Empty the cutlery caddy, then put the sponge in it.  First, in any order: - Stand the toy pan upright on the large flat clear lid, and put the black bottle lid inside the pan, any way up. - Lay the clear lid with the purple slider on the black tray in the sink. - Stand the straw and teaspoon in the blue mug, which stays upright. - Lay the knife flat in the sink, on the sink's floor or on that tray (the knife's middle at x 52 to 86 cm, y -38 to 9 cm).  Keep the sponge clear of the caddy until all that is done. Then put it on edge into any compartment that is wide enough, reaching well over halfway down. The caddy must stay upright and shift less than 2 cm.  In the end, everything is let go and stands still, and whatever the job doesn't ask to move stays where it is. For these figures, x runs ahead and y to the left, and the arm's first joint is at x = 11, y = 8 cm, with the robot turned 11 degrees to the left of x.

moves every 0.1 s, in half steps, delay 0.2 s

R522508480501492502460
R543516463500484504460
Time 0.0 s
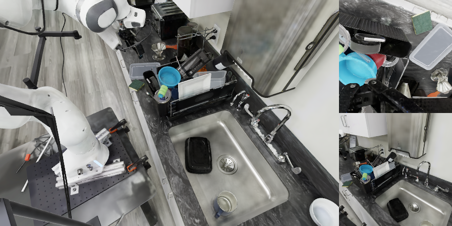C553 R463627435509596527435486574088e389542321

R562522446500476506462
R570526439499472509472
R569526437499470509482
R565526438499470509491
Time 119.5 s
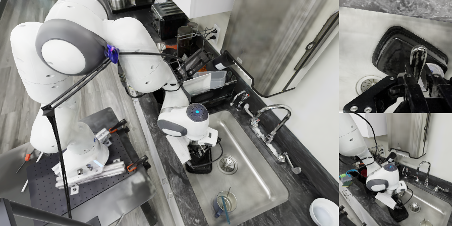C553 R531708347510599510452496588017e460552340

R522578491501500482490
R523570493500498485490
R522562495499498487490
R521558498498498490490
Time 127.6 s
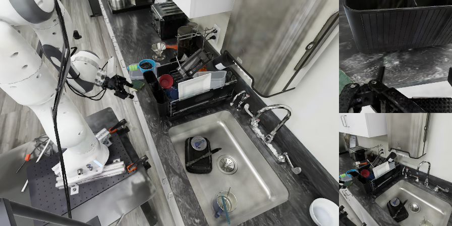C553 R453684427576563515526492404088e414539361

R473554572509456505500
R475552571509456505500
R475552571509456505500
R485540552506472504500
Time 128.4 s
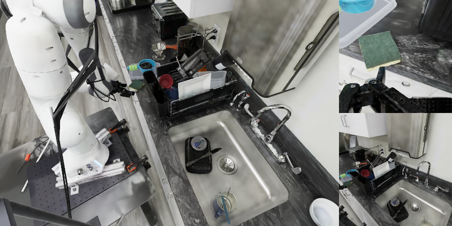C553 R444696444559563551569495427088e430546373

R496520532506488504500
R498518531506490504500
R498516531508490503500
R499514529508492503500
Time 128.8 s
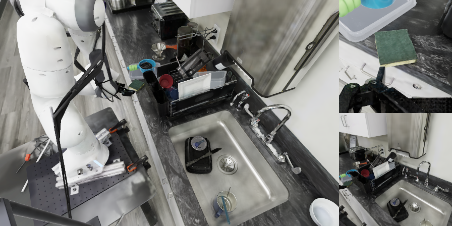C553 R442699448552563558577496436088e435549376

R500514526506492504500
R500514526506492504500
R502514525506492504500
R504512520506496504500
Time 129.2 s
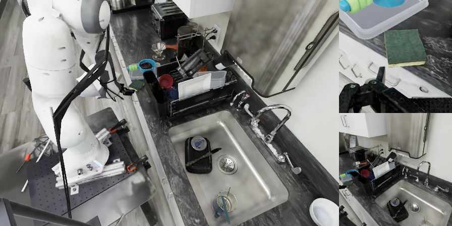C553 R441701451547562563582497442088e437550378

R506508515504502505500
R507506512504504505500e510508509
R507502512506504504500
R506502510506504504500
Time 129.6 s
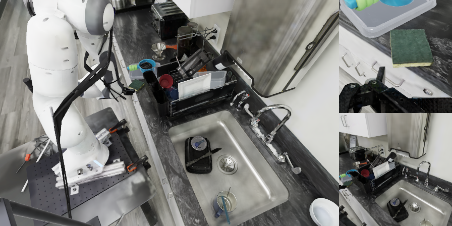C553 R440702453544562564583497445088e439551378

R503500512504504505500
R500500511503504503500
R499500507
R499502503
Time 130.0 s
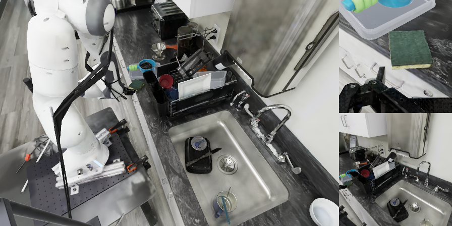C553 R441702454544562565583499444088e439552379

hold
hold
hold
hold
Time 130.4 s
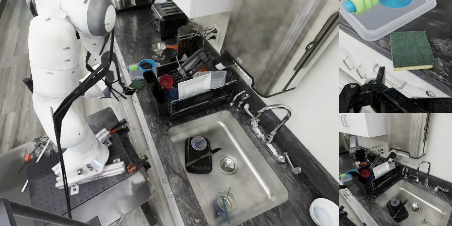C553 R441702454544562565583500444088e439552379

hold
R508508510
R516516517
R518522523
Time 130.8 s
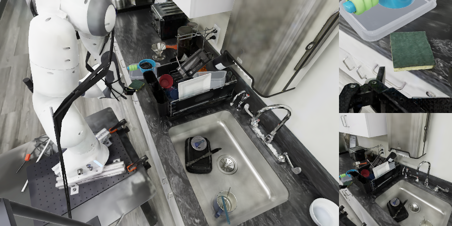C553 R441702454545561565582500443088e440553380

R516526524
R512526523
R510524520
R508520518497494499500
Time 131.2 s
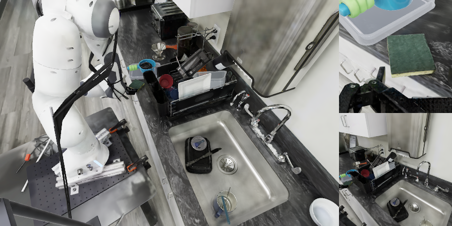C553 R444704457546561565581501442088e442555381

R508518518497494497500
R510516518498494496500
R507514517498494496500
R505510511497494497500
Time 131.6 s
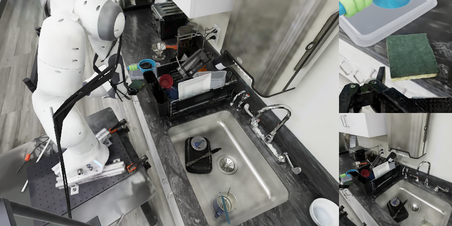C553 R445707459545561565581502441088e445557383

R501506508497494497500
R500502506497494497500
R500502504497494497500
R499502503497494497500
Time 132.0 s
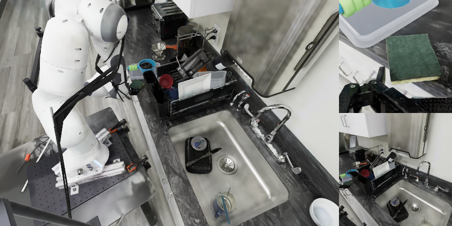C553 R446708460545561565581502441088e446559384

hold
R500502500497498499460
R500502500497498499460
R502500499500500500460
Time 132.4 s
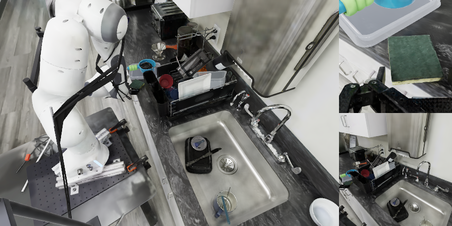C553 R446708460545561565582500443085e446559384

R502500499500500500460
R502500499500500500460
R501500497500500500460
R501500497500500500460
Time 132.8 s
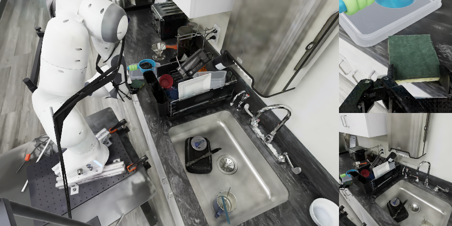C553 R446708461545561565583500444065e446559384

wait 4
R495460493503506503490
R489420489506510504490
R478396479512520508490
R469382467519530509490
R463380457524536510490
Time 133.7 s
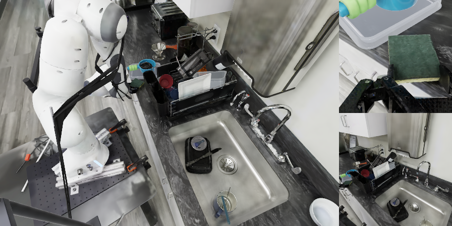C553 R445704461545561565581502441065e443556382

R461384449526538511490
R467386447528540510490
R473386446531540511490
R486384450532542510490
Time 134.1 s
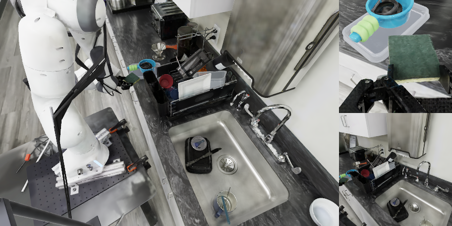C553 R438690457552559562569513429065e430546373

R495382452535544511490
R505398459538546512490
R508414466540546514490
R510432472539546516490
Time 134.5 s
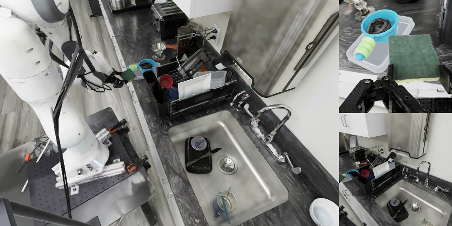C553 R437678452561555557551527419065e413540361

R511446474538546519490
R512454478536546520490
R513458479537546521490
R512458482537546521490
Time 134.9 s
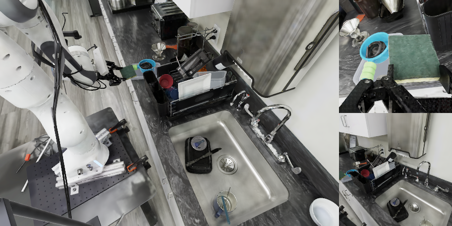C553 R439670450569552551530544415065e403538353

R513458484537546521490
R514456488538546523490
R517456489538546523490
R518456490538546523490
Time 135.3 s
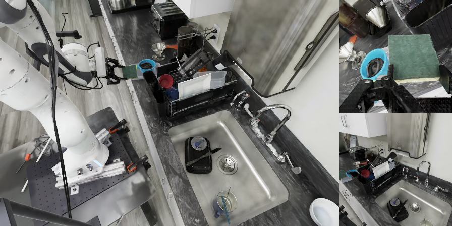C553 R442666447574552543506558419065e400538350

R520458490538546523490
R518458490538546523490
R520460490538546523490
R518460492537546521490
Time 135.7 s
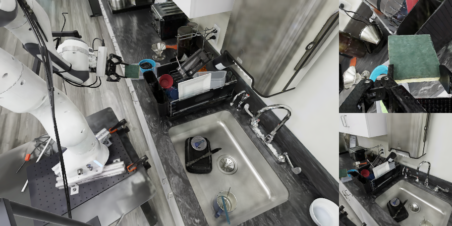C553 R447662446577555534481569431065e397538346

R518460492537546521490
R518462490537546521490
R518462490538546523490
R516464491540546522490
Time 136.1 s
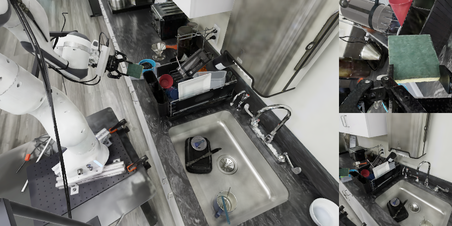C553 R451658445577558525460576449065e396538344

R516464491540544522490
R516464491537544521490
R516464491537546521490
R514466492537546521490
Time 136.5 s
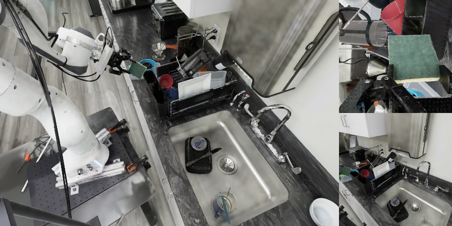C553 R456654444576563518442577472065e395538342

R515468494537546521490
R515472494538546523490
R515474494536546524490
R516478496536546524490
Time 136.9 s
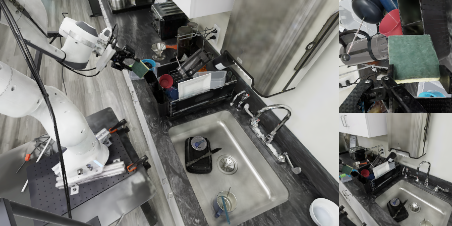C553 R460650443572569511431573498065e395538340

R516480498535546522490
R515484500537546521490
R516486502537546521490
R516490502538544523490
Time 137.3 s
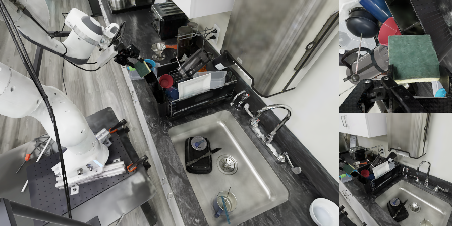C553 R465648442566575507426563525065e396538339

R519492503538544523490
R519494503538544523490
R517496504540544522490
R516498506540544522490
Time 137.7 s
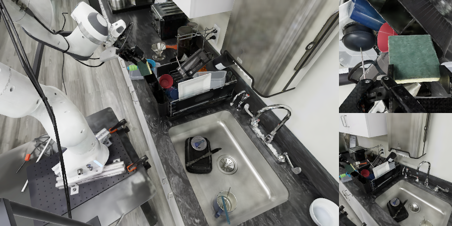C553 R469647442559580508428549550065e397538339

R516500506538546523490
R516504506538546523490
R514506507536544524490
R508508508527532519490
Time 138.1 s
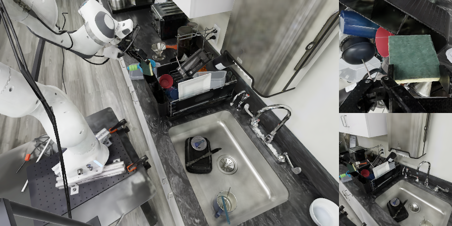C553 R473646443553584511437531571065e398538339

R505510507524528516490
R503512507524528516490
R505512507527530517490
R502512504521524513490
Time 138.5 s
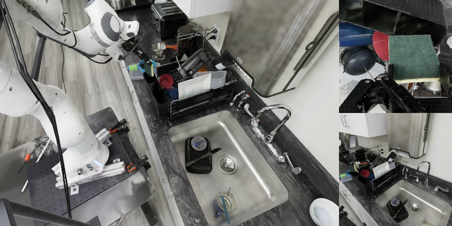C553 R476647444548586514447515584065e400537340

R502512504519524514490
R502512504521524515490
R497510503516520513490
R496510502512514508490
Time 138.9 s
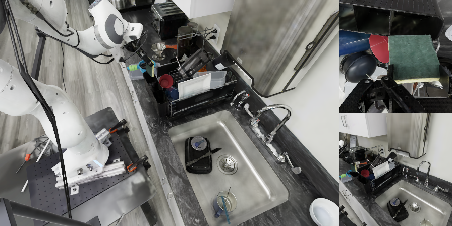C553 R478647444546587517455507589065e401537341

R492508501507508506490
R489506500507506506490
R489506500504506505490
R489506500504506505490
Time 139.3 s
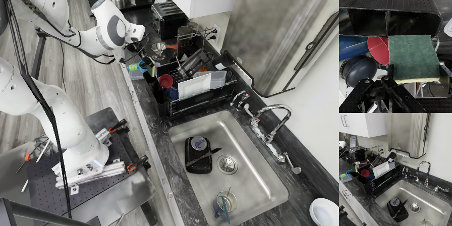C553 R478648444545588518458503591065e402537341

R489506500503504503490
R489504500
R492502501
R496500500
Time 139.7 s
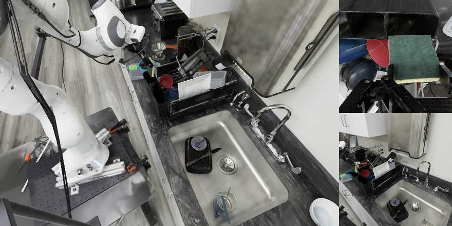C553 R477649444544588519460501592065e402537341

hold
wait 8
R499520498
R501542497
R502562499
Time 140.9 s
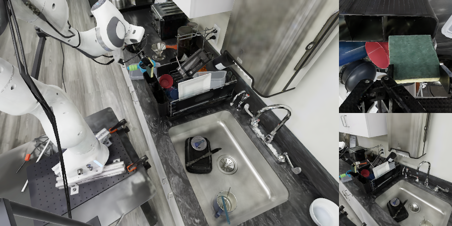C553 R477649445544588519460500592065e402537342

R504576500
R506580504
R506576508
R506564510
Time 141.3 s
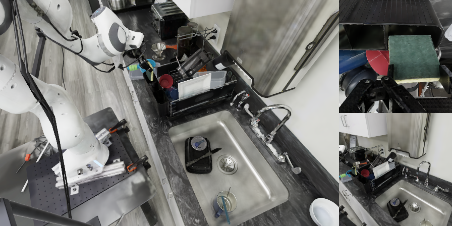C553 R476657443545587518460501592065e404537345

R505552513
R506542515
R508532518
R508528520
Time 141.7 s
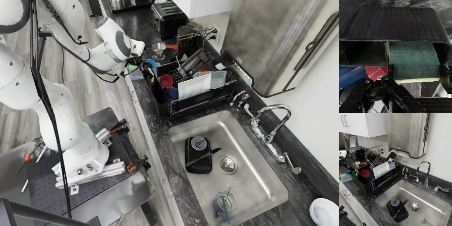C553 R476665442545588518460502592065e409537350

R508526520
R508524518
R508520518
R508518518
